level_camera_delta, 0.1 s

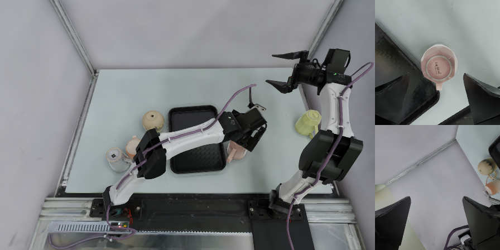R 294 601 596, -67 33 67, -9 85 -51, 86. L 191 805 428, 36 79 49, 79 2 -61, 86. Camera 947, -2 86 52, 100 2 0

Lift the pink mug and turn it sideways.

R500500500 L510538506501499497500
